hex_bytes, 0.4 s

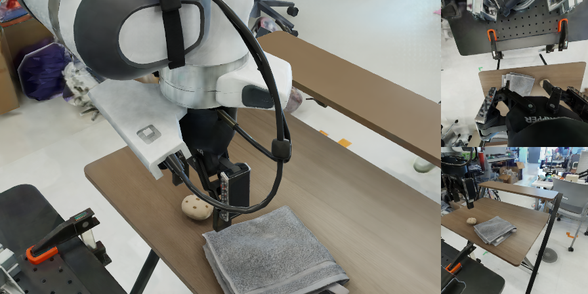R -26 429 417, -5 100 -1, -57 -2 82, 88. Camera 629, 0 63 78, 100 0 0

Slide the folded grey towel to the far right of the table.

75B8188CD8197C67FE013
